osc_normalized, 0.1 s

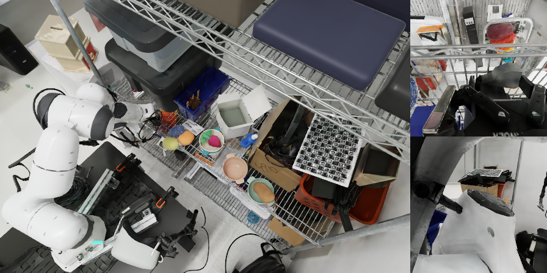R 583 252 14, 46 11 -88, -12 99 6, 80. Camera 238 -465 1251, 32 31 -89, 67 -74 -2

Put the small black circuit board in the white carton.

[0.000, 0.000, 0.002, 0.000, 0.000, 0.000, 0.11]
